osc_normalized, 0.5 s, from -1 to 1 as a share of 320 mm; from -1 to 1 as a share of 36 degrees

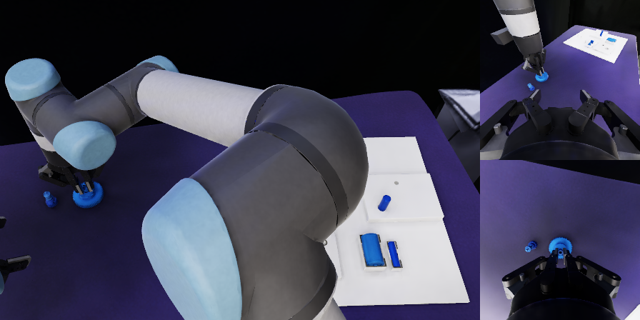R 556 278 45, -1 1 -100, 17 -98 -1, 11. L 397 363 138, 39 -66 -64, -86 -51 0, 85. Camera 7 61 803, 58 -11 -81, -19 -98 0

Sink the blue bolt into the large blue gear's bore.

[-0.001, 0.000, -0.011, 0.000, 0.000, 0.000, 0.97, 0.000, 0.000, 0.000, 0.000, 0.000, 0.000, -0.99]
